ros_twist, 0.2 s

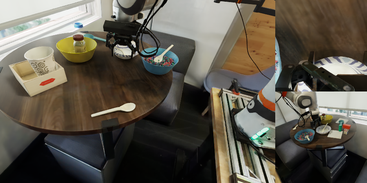R 617 -70 31, -1 1 -100, 97 24 0, 87. Camera 371 508 379, 19 -72 -67, -94 -34 10

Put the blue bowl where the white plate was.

twist: {linear: {x: -0.027, y: 0.036, z: 0.157}, angular: {x: -0.01, y: 0.03, z: 0.17}}
gripper: {position: 0.087}
